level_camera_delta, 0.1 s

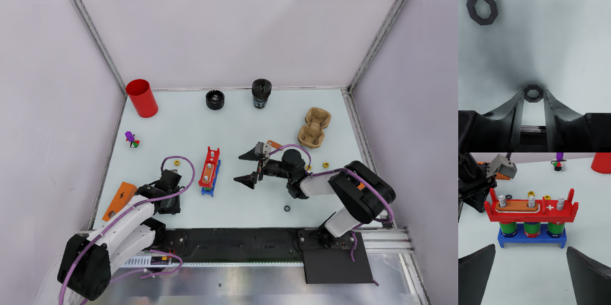R 24 819 415, -98 4 20, 20 0 98, 87. L -235 951 304, -2 95 32, 100 1 5, 23. Camera 969, -1 86 51, 100 2 0

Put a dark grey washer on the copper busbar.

R500500500500500500501 L498470498499500500488
